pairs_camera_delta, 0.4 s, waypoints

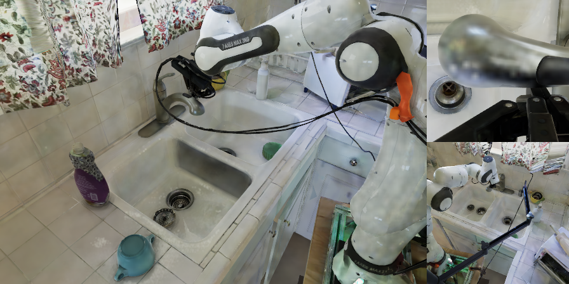R -73 -158 1093, -29 62 73, -77 -60 20, 0. Camera 761, 0 -77 -64

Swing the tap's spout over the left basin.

position x=-37 y=+32 z=-38 rotation rx=+1.9 ry=+1.2 rz=+0.2
